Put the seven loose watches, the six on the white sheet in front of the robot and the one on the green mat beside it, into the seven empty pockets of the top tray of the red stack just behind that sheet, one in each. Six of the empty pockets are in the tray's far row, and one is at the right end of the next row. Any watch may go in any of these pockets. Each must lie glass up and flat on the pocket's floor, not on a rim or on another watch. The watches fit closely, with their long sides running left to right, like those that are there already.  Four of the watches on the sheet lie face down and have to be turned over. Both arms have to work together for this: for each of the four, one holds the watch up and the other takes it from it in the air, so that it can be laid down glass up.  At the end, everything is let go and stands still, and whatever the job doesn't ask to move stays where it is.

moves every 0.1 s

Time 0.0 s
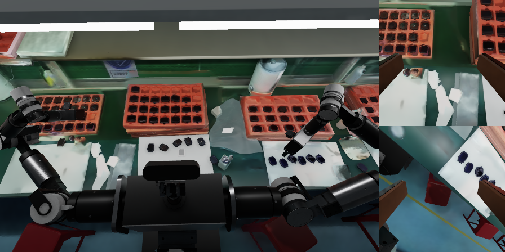C561 R607725347500600501573500568074e681677317 L364727393496582556600501506075e302716355

L505501503e502499502
L518503511501502499500e509498509
L536505520502504498500e518496517
L555510528502505498500e529493525
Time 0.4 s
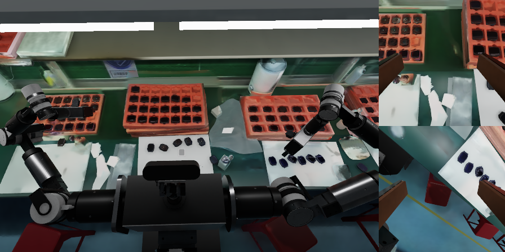C561 R607725347500600501573500568074e681677317 L376729400500581558600499502074e308715360

L572514533503506498500e539491531
L586519533504508497500e548491533
L599526529505511497500e556492534
L610533523506513498500e565492533
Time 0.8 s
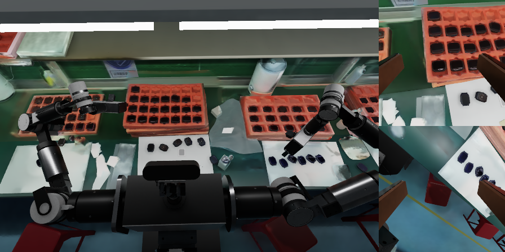C561 R607725347500600501573500568074e681677317 L415738415512576564599494488074e329711374

L618539513506515498500e573493530
L623546500506517498500e579495525
L623551487507519498500e583496519
L619556473507521499500e584498511
